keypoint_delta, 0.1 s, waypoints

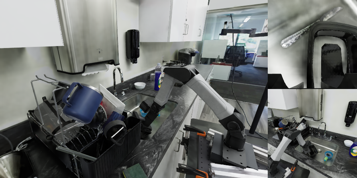R 51 582 697, -56 83 1, -29 -21 93, 36. Camera 620, 0 35 94, 100 1 0

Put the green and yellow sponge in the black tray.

R499492502497496501500499493
